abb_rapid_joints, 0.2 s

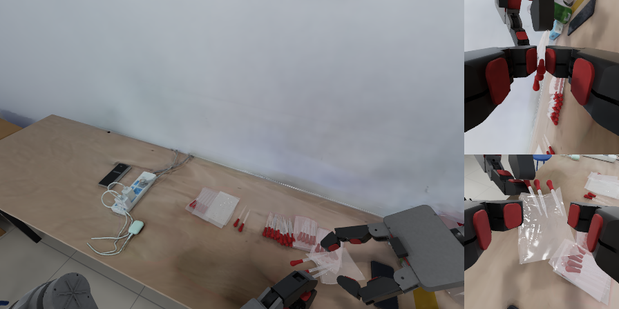R joints 118 -45 67 65 -74 90 -99, 392 -283 150, -1 83 -56, 100 3 2, 52. L joints 44 99 60 -86 50 83 -55, 353 -204 152, 59 -79 -14, -30 -6 -95, 17. Torso joints 592. Base. Camera 133 0 804, 75 0 -66, 0 -100 -1
T_ROB_R: MoveAbsJ [117.5,-44.6,66.9,64.9,-74.3,90.0,-98.9], vmax, fine, tool0;
T_ROB_R: g_MoveTo 52.3;
T_ROB_L: MoveAbsJ [44.1,99.5,59.9,-86.3,50.0,83.4,-55.4], vmax, fine, tool0;
T_ROB_L: g_MoveTo 16.8;
Set_torso [591.9];
Set_base [0.0,0.0,0.0];

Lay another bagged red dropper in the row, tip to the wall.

T_ROB_R: g_MoveTo 41.9;
T_ROB_L: MoveAbsJ [44.1,99.6,59.8,-86.3,49.9,83.4,-55.4], vmax, fine, tool0;
T_ROB_L: g_MoveTo 0.0;
